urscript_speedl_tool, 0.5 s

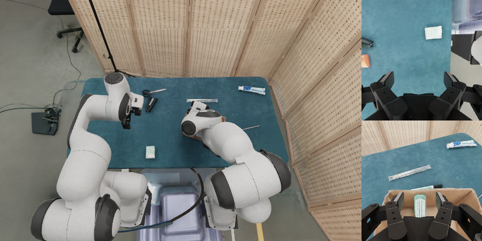R 136 1018 609, 28 69 67, 93 -2 -37, 55. L -243 926 504, -2 100 1, -6 1 -100, 85. Camera 1241, 1 88 48, 100 -2 0

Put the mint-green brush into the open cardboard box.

speedl(in_tool([-0.001, 0.001, 0.001, -0.01, 0.00, 0.01]), a=5) # right
rq_move(91) # right
speedl(in_tool([0.000, 0.000, 0.000, 0.00, 0.00, 0.00]), a=5) # left
rq_move(0) # left
